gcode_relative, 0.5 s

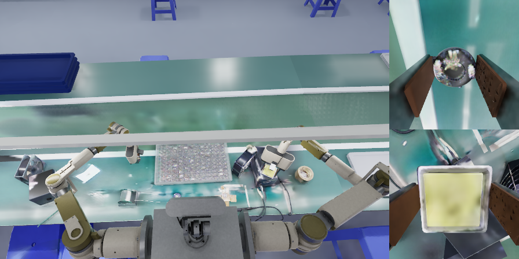R 386 -434 154, -18 11 -98, 51 86 0, 71. L 533 350 73, 0 0 -100, -100 0 0, 44. Camera -106 8 1372, 54 -2 -84, -4 -100 0

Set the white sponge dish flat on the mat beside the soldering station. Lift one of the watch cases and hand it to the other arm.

T1 G91 G1 X-25.7 Y-12.7 Z-0.8 A0.0 B0.0 C0.0 S67.7
T2 G91 G1 X0.0 Y0.0 Z0.0 A0.0 B0.0 C0.0 S39.4
